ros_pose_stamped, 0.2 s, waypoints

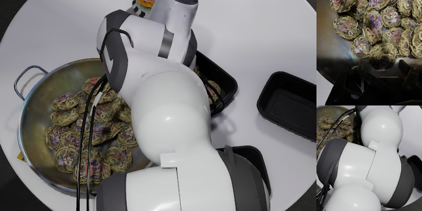R 646 -259 45, -2 37 -93, 100 0 -3, 88. Camera 141 -13 1105, 40 -25 -88, -53 -85 0
pose: {position: {x: 0.6464, y: -0.2588, z: 0.0453}, orientation: {x: -0.695, y: -0.693, z: -0.125, w: 0.143}}
gripper: {position: 0.0878}

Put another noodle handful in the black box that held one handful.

pose: {position: {x: 0.6465, y: -0.2588, z: 0.0453}, orientation: {x: -0.695, y: -0.693, z: -0.126, w: 0.143}}
gripper: {position: 0.0476}
